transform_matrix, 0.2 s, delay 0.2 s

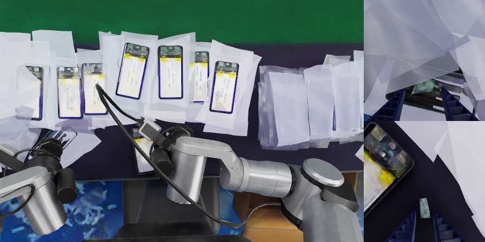R 174 -22 14, 11 16 -98, 79 -61 -1, 25. L 150 331 36, 21 37 -91, 87 -50 -1, 51. Camera 290 -15 839, -8 -5 -100, -2 -100 5
right matrix: 0.597 0.795 0.110 0.174 0.778 -0.607 0.162 -0.022 0.195 -0.011 -0.981 0.014; gripper: 0.025
left matrix: 0.454 0.867 0.205 0.150 0.786 -0.498 0.367 0.331 0.420 -0.005 -0.907 0.036; gripper: 0.051

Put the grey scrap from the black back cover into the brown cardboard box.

right matrix: 0.594 0.797 0.111 0.175 0.781 -0.604 0.160 -0.023 0.194 -0.008 -0.981 0.012
left matrix: 0.455 0.867 0.206 0.150 0.785 -0.499 0.367 0.331 0.420 -0.005 -0.907 0.036; gripper: 0.052
